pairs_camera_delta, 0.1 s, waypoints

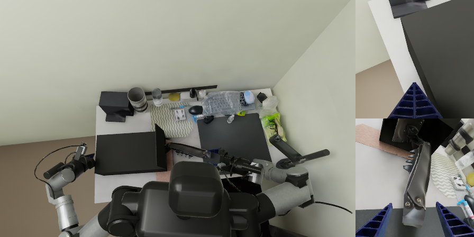R 182 227 1268, -85 -13 52, 4 -98 -19, 71. L -486 207 1235, 19 -32 93, 96 27 -10, 0. Camera 1359, 0 -34 -94

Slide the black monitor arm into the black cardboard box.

R: position x=+14 y=+2 z=+3 rotation rx=+1.7 ry=-2.7 rz=-1.7 grip=-3 | L: position x=+0 y=+0 z=-1 rotation rx=+0.1 ry=+0.0 rz=+0.0
